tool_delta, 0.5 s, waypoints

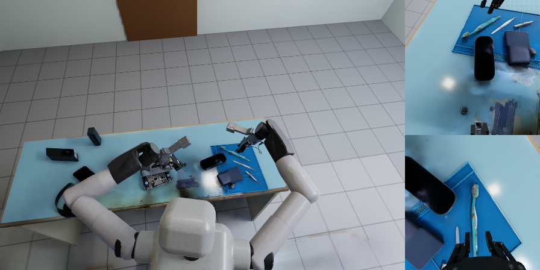R 222 1157 640, -30 94 15, 44 0 90, 26. L -90 1139 531, 45 87 22, 46 -1 -89, 13. Camera 1244, 2 85 53, 100 -2 0

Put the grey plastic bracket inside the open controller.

R500500500500500500501 L384502469497500508487
